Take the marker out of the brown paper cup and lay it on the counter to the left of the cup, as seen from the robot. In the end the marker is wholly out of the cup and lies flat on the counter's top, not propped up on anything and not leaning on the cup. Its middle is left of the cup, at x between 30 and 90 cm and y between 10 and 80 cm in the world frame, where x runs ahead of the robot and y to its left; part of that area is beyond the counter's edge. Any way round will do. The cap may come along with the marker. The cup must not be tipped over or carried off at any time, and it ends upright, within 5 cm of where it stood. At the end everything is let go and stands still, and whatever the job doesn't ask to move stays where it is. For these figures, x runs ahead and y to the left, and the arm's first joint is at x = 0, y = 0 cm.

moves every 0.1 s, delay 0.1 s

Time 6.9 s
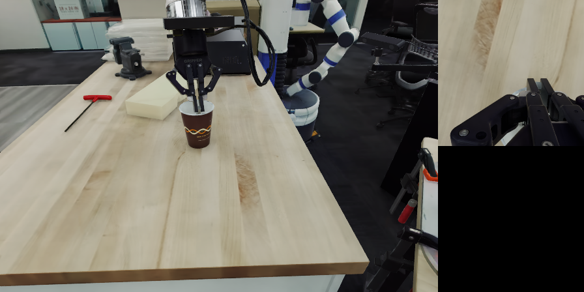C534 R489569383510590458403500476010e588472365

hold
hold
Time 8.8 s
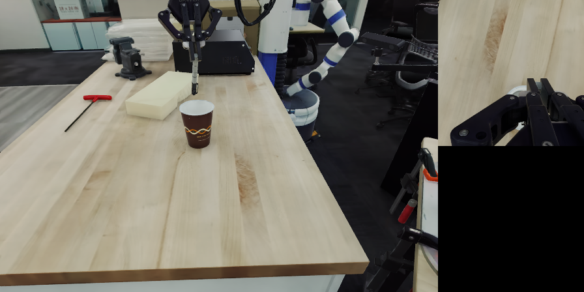C534 R489539383510590458403500475010e591467364

R483507464515500504490
R486511468514500504490
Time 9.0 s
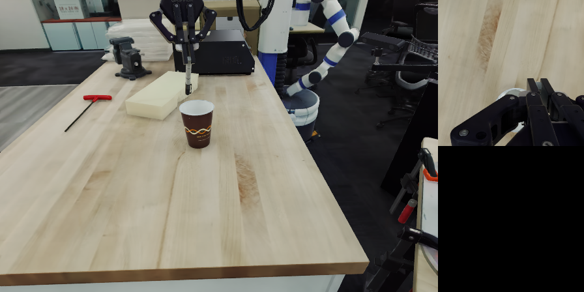C534 R485539376508594468403500475010e592464359

R487513477512500503490
R487515478512501503490
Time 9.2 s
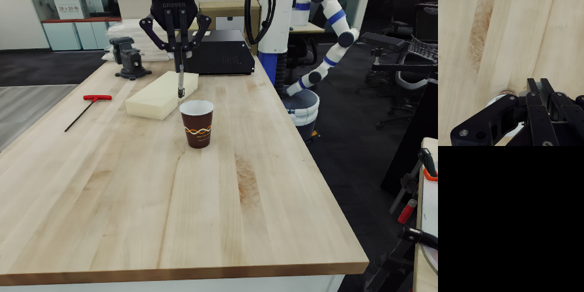C534 R482542370506597477403500475010e593461354

R487518477513501503490
R489520478513500504490
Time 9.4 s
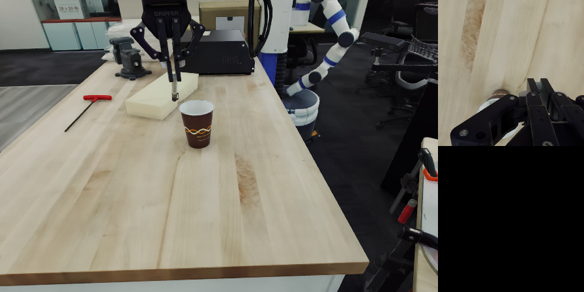C534 R480544366504598483403500475010e593460351

R490524481513500504490
R491527485513500504490
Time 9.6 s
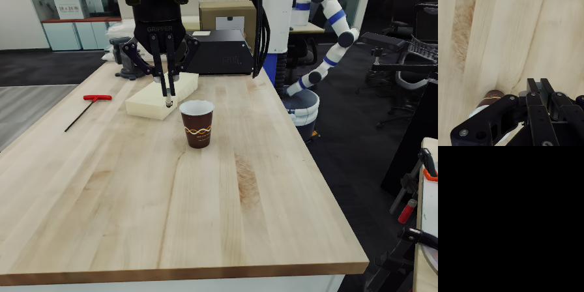C534 R476549360501600495403500475010e593460346

R492528486512500503490
R492529488512500503490
